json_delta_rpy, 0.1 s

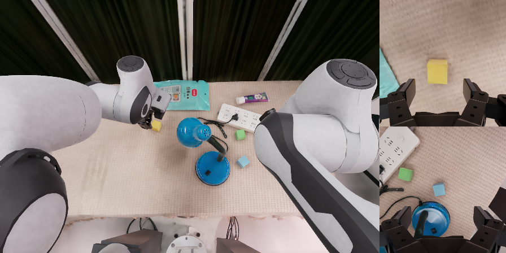R 410 -217 262, 1 1 -100, -86 -51 -1, 79. L 529 194 96, -1 0 -100, -97 24 1, 60. Camera 187 -4 840, 40 6 -92, 10 -99 -2

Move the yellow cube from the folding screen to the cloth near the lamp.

{"left": {"position": {"x": 0.1, "y": -0.1, "z": -0.4}}}
